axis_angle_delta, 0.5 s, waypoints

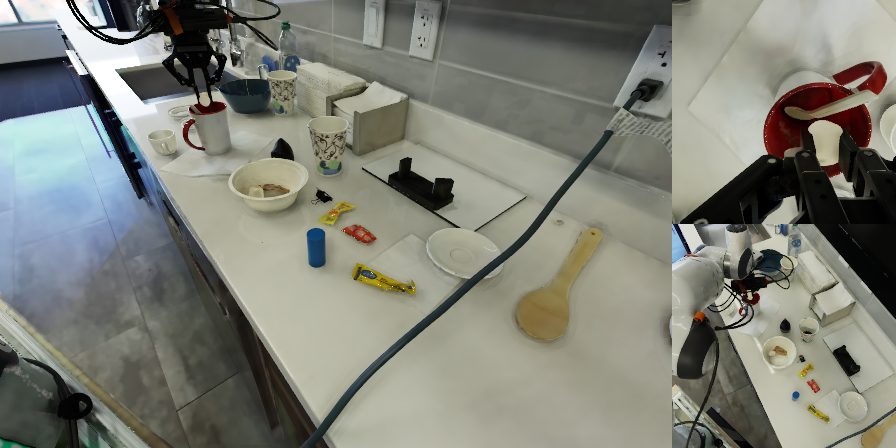R 586 261 137, -1 -2 -100, -78 62 0, 18. Camera 80 -399 393, 66 40 -64, 51 -86 0

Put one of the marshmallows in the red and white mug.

position: 0.0 0.3 -3.8; rotation: 0.10 -0.05 0.99 9.1; gripper: 1.8
